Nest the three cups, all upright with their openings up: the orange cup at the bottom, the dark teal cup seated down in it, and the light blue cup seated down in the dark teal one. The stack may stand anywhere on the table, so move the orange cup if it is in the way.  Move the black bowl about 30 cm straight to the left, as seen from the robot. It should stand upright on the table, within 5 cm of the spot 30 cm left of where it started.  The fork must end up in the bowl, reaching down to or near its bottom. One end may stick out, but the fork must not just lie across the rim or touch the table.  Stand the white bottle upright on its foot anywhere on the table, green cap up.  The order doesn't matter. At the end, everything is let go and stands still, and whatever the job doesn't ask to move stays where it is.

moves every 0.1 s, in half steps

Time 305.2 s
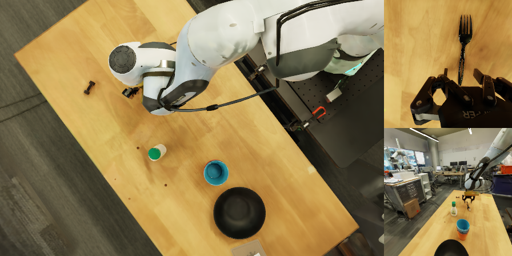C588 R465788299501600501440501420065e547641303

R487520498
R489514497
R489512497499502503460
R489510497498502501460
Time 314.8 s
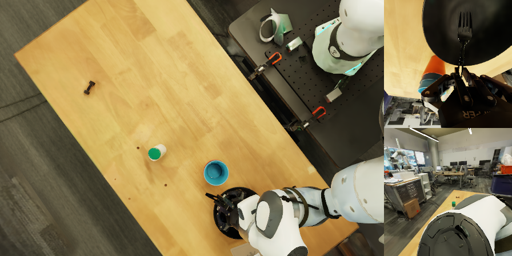C588 R528771203457587523455501411018e605631255

R498504480496500502521
R507486483498500501513
R518448483498500501540
R526416486500500500540
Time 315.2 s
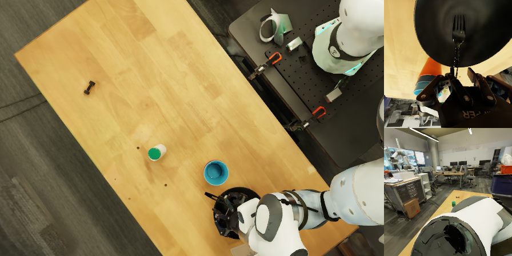C588 R528771200457588521455500411037e605632254

R530400493502502499540
R530396502503502501538
R523420513504500500529
R517450523504500500520
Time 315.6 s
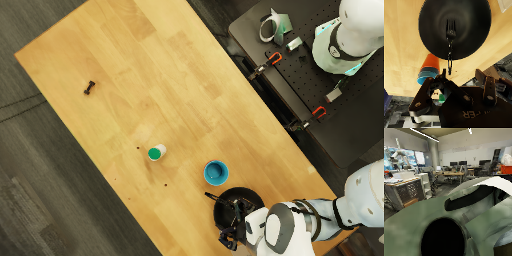C588 R531758195457588520454497411076e607626259

R512474530506500499512
R507484530506498499500
R506486528507498501500
R506484524507498501500
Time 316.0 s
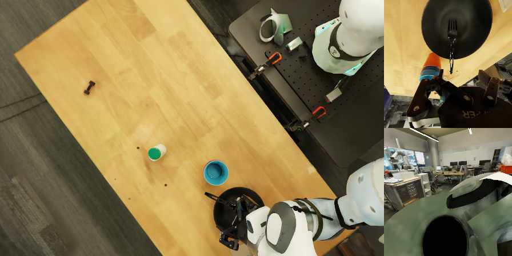C588 R531758197457588521454498411083e608624260

R506484519506498499500
R507484512
R504488507
R500494504
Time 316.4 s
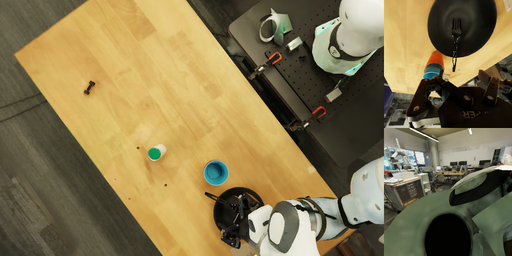C588 R532755199457588522454500411083e608623261

hold
R497504499
R498504496
R498504496
R498504496
R498504496
R498504496
R498504496
R498504496
R498504496
R498504496
R498504496
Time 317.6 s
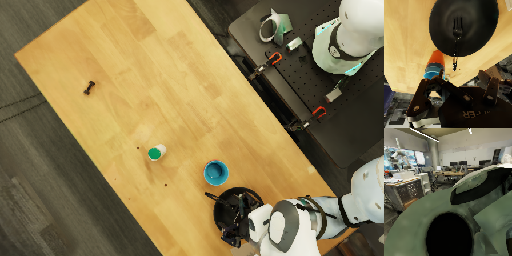C588 R532755199457588522454501411083e608622261

R497502495
R497502495
R497500495
R498500496
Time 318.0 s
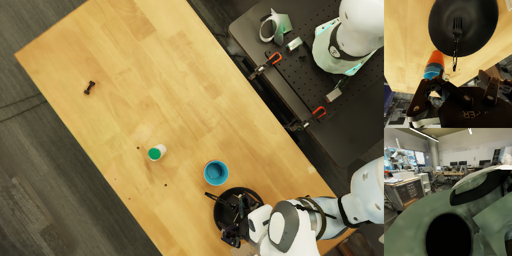C588 R532756199457588522455500411083e608622261

hold
hold
hold
hold
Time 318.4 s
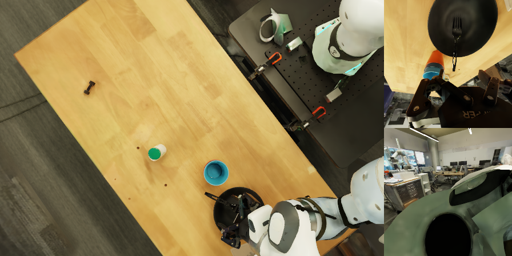C588 R532756199457588522455500411083e608623261

done
